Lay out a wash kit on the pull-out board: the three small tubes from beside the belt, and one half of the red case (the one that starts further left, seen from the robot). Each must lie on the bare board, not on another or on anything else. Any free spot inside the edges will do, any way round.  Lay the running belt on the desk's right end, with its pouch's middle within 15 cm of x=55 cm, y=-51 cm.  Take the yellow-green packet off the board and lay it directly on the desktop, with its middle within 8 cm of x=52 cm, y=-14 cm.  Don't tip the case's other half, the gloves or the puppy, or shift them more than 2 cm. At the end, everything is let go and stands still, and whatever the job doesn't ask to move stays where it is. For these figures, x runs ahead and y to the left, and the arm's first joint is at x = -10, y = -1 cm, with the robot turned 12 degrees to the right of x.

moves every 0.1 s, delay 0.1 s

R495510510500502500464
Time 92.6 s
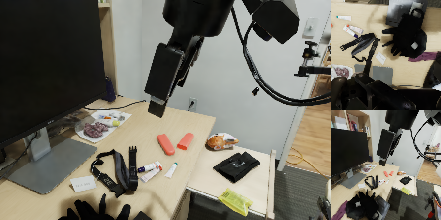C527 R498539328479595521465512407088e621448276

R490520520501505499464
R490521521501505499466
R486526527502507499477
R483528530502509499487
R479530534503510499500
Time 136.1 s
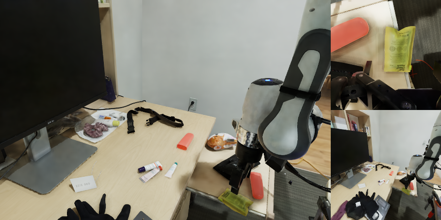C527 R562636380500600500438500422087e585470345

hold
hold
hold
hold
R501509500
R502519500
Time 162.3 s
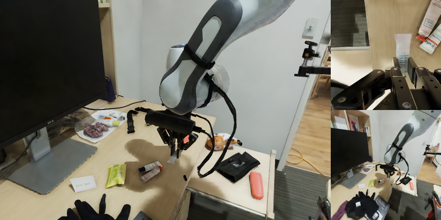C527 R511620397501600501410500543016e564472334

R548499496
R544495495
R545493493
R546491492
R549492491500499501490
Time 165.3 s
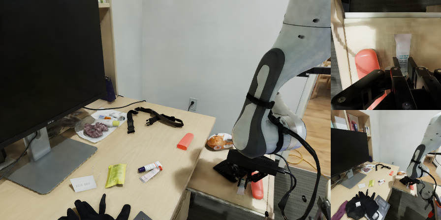C527 R570647393502600501409501542016e579481352

R495512503
R495511503
R495510503
R495508502
R495507502
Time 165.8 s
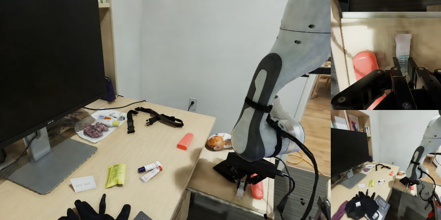C527 R570650393502600501409501541016e579483354

R495506502
R495506502
R496505502499500502514
R496505502499500502511
R496504502499500502511
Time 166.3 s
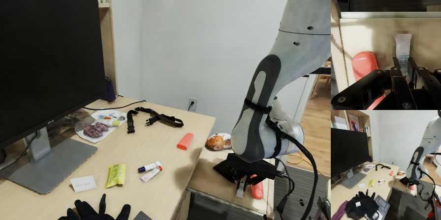C527 R570650393502600501409501541019e579484354

R495504502
R496504501
R498503501
R499502500
hold
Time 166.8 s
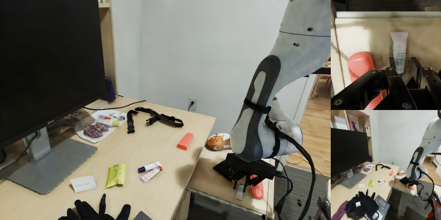C527 R569652394500600501409500542027e580485356

hold
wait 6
R500485499
R500470499
R500449499500502499505
R501430497500504499505
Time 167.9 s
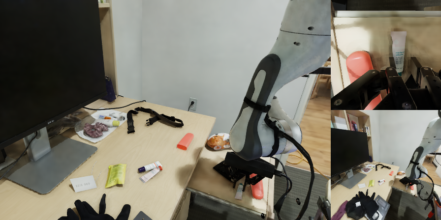C527 R568650395500600501409499541027e580483354

R499418494500507499500
R495413491500510499500
R477423489500513499500
R460435487500515500500
R451457487500515500500
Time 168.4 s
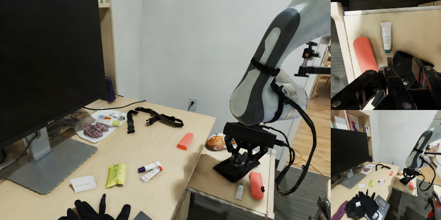C527 R564625397500600501412500548032e582466339

R450476489500514500500
R454490492500513499500
R456497498500513499500
R456499502500514499500
R455501504500514499500
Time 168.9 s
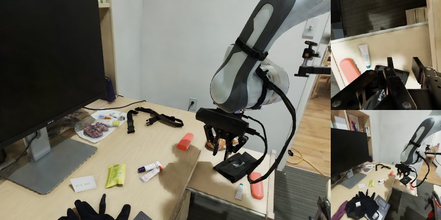C527 R543616393499600501420499560032e576461329

R454503505500514498500
R453504505500513498500
R452505506500513498500
R451505506500513498500
R451505507500513498500
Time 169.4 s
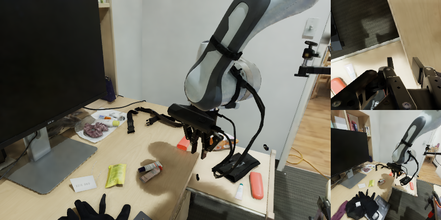C527 R525615393499600500428499570032e569465328

R452505507500513499500
R451505507501513499500
R452505507501512498500
R451505507501512498500
R452506507500512498500
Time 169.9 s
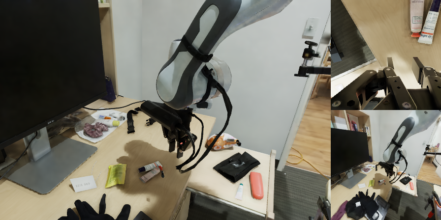C527 R508615393499600500436500577032e562469328

R457507507501511498500
R463508507501509498500
R470508507501508498500
R477507506501507499500
R481507506501507499500
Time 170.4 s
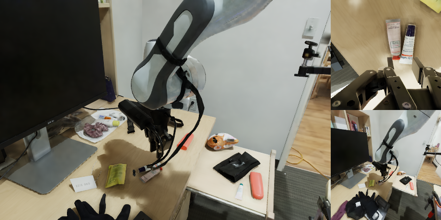C527 R493617393499600500443500582032e555475328

R485507506501506499500
R487507505501506498500
R488507504501505498500
R488507503501505498500
R488507503501505499500
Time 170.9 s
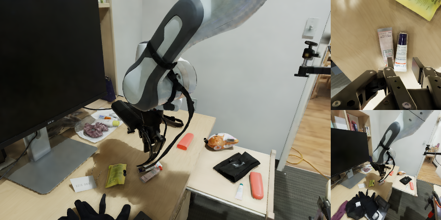C527 R489618394500600500445500583032e552478329

R488506503501505499500
R492505503501504499500
R494504503501504498500
R496503503501504498500
R497502503501504499500
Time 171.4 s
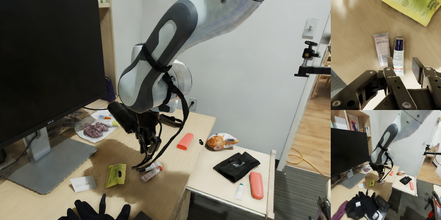C527 R486619394500600500446500584032e551480329

R498502502501504499500
R499502502501503499500
R499502502501503499500
R498502501
hold
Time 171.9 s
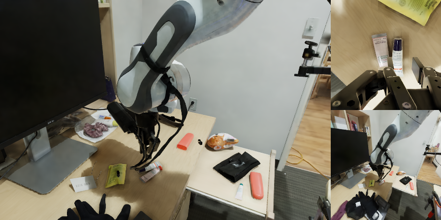C527 R486620395500600500448500586032e550481328

hold
hold
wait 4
R495505496500499500500
R489510492499498500500
R485519491499497500500
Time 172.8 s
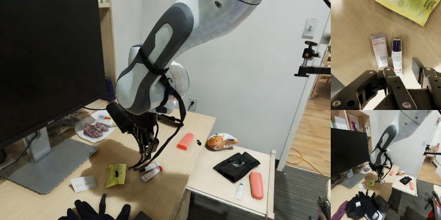C527 R485620394501600501449500586032e549482328

R484527491500497500500
R488529494
R491528498
R493522502
R494516504
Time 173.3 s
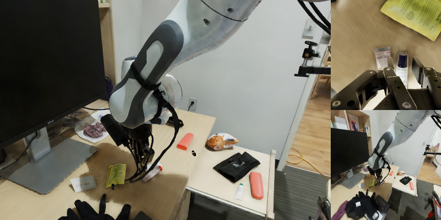C527 R483628391503600499446502584032e545487329

R494511504
R494507503
R494505503
R494504503
R495503503
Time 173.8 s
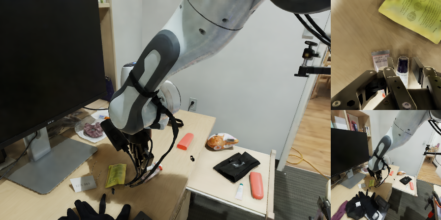C527 R482632391503600500446502584032e544490329

R495503503
R495503505
R495503507
R496504508
R498504510
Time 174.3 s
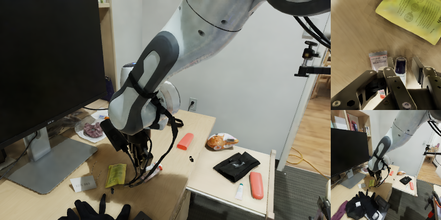C527 R482632392502600500446501584032e544491330

R500504511
R502505512
R503505511
R504505510
R503504508
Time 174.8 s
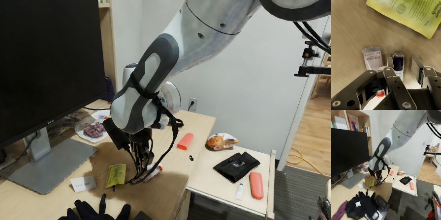C527 R483633396502600501448501585032e544492331

R502504507500497502500
R501503505500497502500
R500503504500497502500
R499502503500497502500
R498502502500497502500
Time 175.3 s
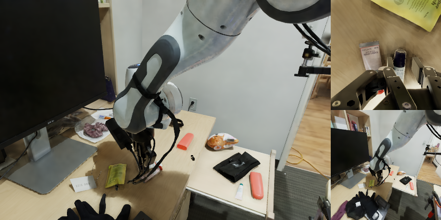C527 R484634397503600500448501586032e544493332

R497502502500497502468
R497502502500497502468
R498501502500497502470
R499501502500498501481
R500501501500499501482
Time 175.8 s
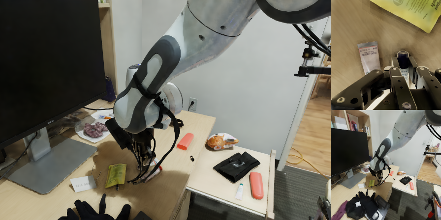C527 R484634397501600501446500584018e545493333

R500501500500500500482
R500501499500500500482
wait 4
R501493499
R501486499
R501472499
R501459499
R502452498
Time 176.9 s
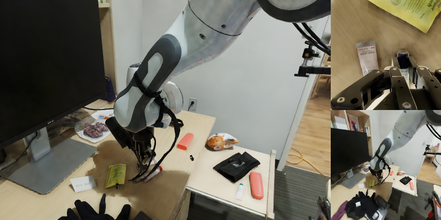C527 R483633398500600501446499584018e545492333

R506451495
R510462493
R513474492499500497490
R514483492499500496490
R514488492499500496490
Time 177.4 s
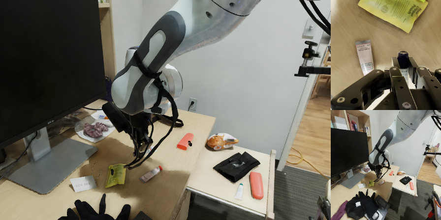C527 R480622399498600501446498584018e548486331

R513489493499500496490
R512489493499500497490
R510488495
R507490496
R505494498
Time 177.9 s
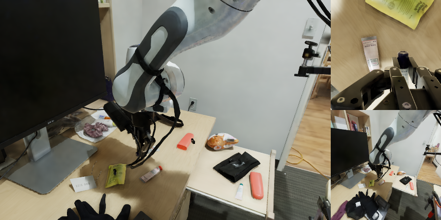C527 R483621398500600500446500584018e548485330

R502498499
hold
R500503501
R499503502
R498502502
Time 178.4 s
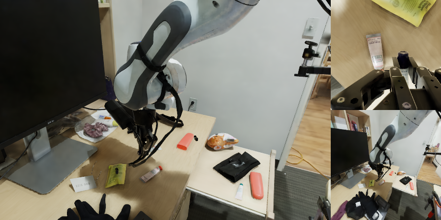C527 R484619397501600500446501584018e549483329

R498502502
R498502502
R498502502
R497502502
R498502502
R498502502
R498502502
R497502502
R498502502
R497502502
R498501502
R498501502
hold
